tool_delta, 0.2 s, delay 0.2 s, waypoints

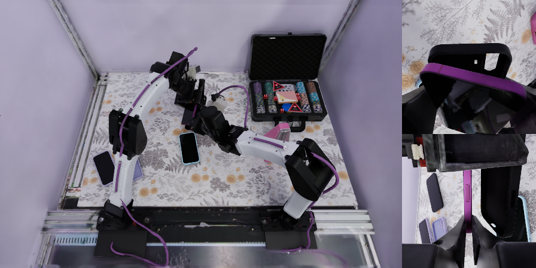R -47 794 515, -45 44 77, 75 66 6, 8. L -29 810 600, 54 83 17, 82 -46 -33, 75. Camera 965, -1 87 50, 100 1 0

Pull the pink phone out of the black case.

R496504501499498501492 L503487502504500500459
